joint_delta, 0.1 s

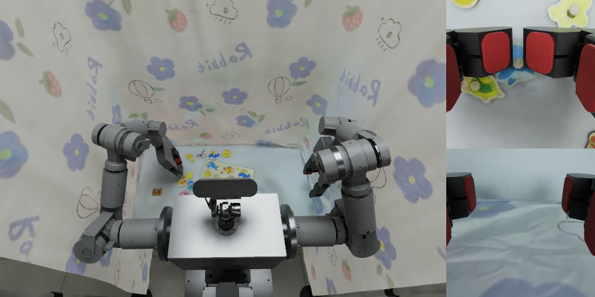R joints 59 108 -94 -100 24 -51 79, 313 -425 156, 2 1 -100, 100 3 2, 106. L joints -50 104 -106 94 -12 35 64, 495 276 31, 12 -17 -98, -97 -22 -8, 2. Camera -193 -5 1245, 55 1 -83, -1 -100 -2

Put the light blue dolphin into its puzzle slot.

L460484485505524533477498
